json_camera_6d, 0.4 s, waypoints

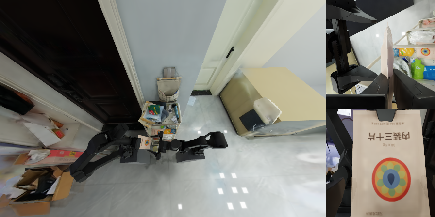R -96 254 661, -99 -10 5, 11 -93 36, 85. L -163 227 615, 60 34 72, -78 8 62, 2. Camera 1094, 0 -53 -85
{"right": {"position": [-0.096, 0.254, 0.661], "rotation": [-0.005, -0.360, -0.933, 0.113, -0.927, 0.357], "gripper": 0.085}, "left": {"position": [-0.163, 0.227, 0.615], "rotation": [-0.146, 0.938, -0.315, -0.784, 0.085, 0.615], "gripper": 0.002}}

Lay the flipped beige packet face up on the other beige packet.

{"right": {"position": [-0.106, 0.253, 0.663], "rotation": [0.037, -0.353, -0.935, 0.125, -0.927, 0.355], "gripper": 0.086}, "left": {"position": [-0.164, 0.228, 0.616], "rotation": [-0.144, 0.938, -0.314, -0.783, 0.085, 0.616], "gripper": 0.000}}
